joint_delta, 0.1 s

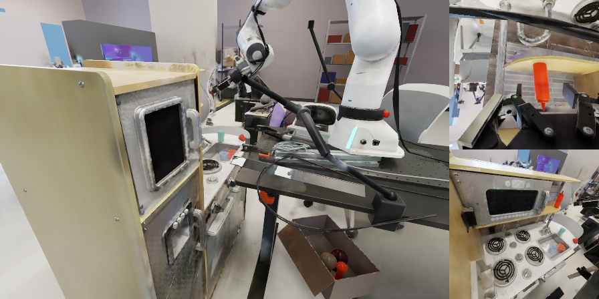R joints -16 23 -10 -122 108 140 -140, 639 -204 319, 79 27 -55, -35 94 -4, 66. Camera 148 819 469, 35 -85 -40, -92 -39 0

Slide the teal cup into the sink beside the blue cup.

R490470495464481471492499
